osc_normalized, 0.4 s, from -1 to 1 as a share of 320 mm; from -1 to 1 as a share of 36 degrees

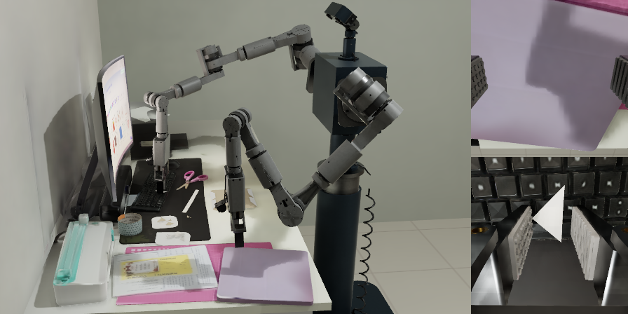R 586 -142 38, 5 -1 -100, -21 -98 0, 29. L 367 435 123, -4 0 -100, 2 -100 0, 81. Camera 512 1774 851, -10 -93 -34, -99 10 0

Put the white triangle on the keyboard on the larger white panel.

[0.002, 0.009, -0.010, 0.000, 0.000, 0.000, 0.24, 0.000, 0.000, 0.000, 0.000, 0.000, 0.000, -1.00]
